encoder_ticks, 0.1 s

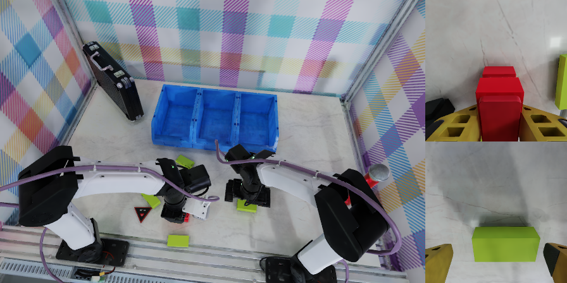R joints 41 91 52 -49 0 43, 195 -138 39, 2 1 -100, -3 -100 -1, 86. L joints -60 93 55 -50 0 34, 135 70 43, 1 -2 -100, -100 7 -1, 31. Camera -128 -44 833, 57 4 -82, 10 -99 2
2515,3084,2635,1487,2053,2535,86,1367,3110,2672,1480,2046,2435,31

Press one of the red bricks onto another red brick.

2518,3100,2604,1516,2058,2533,87,1367,3111,2672,1480,2046,2435,24
